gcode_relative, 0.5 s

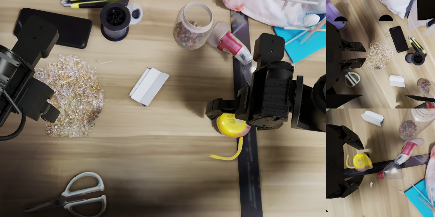R 322 -295 28, 0 0 -100, -21 -98 0, 101. L 332 119 103, 5 -3 -100, -49 -87 0, 25. Camera 155 -5 861, 23 -15 -96, -3 -99 14

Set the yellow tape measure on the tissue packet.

T1 G91 G1 X-0.2 Y0.0 Z-9.4 A0.0 B0.0 C0.0 S100.1
T2 G91 G1 X0.0 Y0.0 Z0.0 A0.0 B0.0 C0.0 S25.8
